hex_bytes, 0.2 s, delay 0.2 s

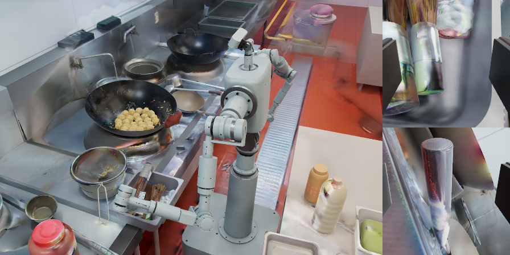R 250 1265 2012, -97 -9 -22, -1 -91 42, 71. L -196 1171 1082, 24 69 69, 97 -9 -24, 59. Camera 1381, 0 56 83, 100 0 0

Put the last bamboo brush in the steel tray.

done
